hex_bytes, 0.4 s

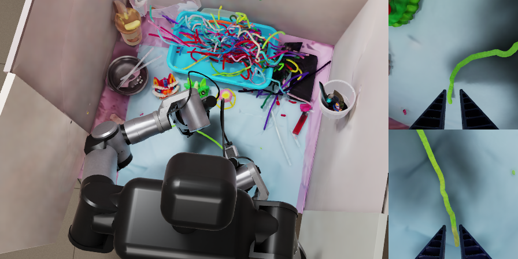R 169 1671 101, 9 98 17, 92 -15 37, 20. L -60 1674 279, -16 99 2, 53 11 -84, 20. Camera 1706, 0 99 15, 100 0 0

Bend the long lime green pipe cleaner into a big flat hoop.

8077FF7FE8008037F2CBF80D80A89871F722839CBF
